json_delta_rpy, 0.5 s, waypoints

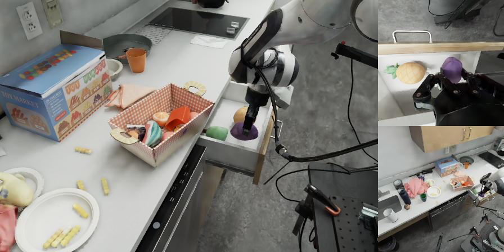R 409 -354 140, 11 12 -99, 16 98 13, 57. Camera 446 450 819, 16 -75 -65, -98 -21 0

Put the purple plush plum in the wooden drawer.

{"arm": {"position": {"x": 8.8, "y": -22.1, "z": -47.6}, "rotation": {"roll": -0.2, "pitch": -0.7, "yaw": -0.2}, "grip": 0.20}}
